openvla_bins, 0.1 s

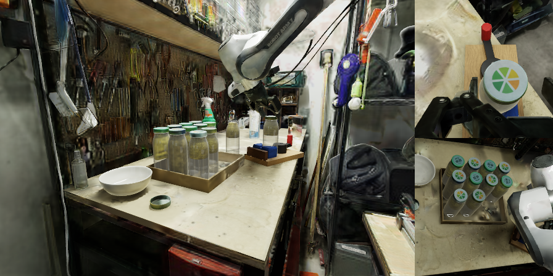R 260 -88 837, 59 66 48, 52 15 -84, 76. Camera 262, -1 -98 -19

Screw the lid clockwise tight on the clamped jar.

128 128 129 120 122 138 220
